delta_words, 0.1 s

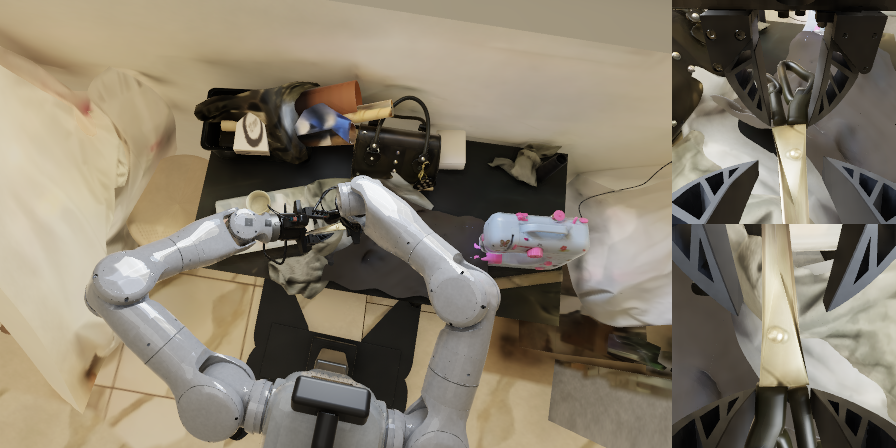R 45 1089 265, -6 100 0, -14 -1 99, 32. L -23 1083 255, 86 50 14, 16 0 -99, 50. Camera 1248, 0 97 24, 100 0 0

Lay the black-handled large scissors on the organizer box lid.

R close 17 L right 19 down 12 away 1 tipaway 0 close 1
